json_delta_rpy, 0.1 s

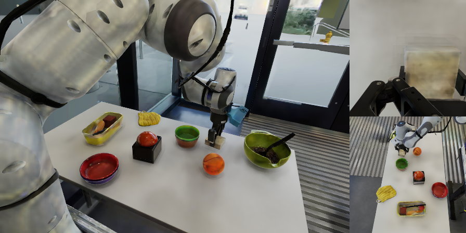R 639 -227 45, 2 -1 -100, -98 18 -2, 66. Camera -116 -325 599, 80 32 -50, 39 -92 3

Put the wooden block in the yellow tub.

{"arm": {"position": {"x": -1.8, "y": 19.9, "z": 18.8}, "rotation": {"roll": -0.2, "pitch": 0.1, "yaw": 0.8}, "grip": 0.29}}
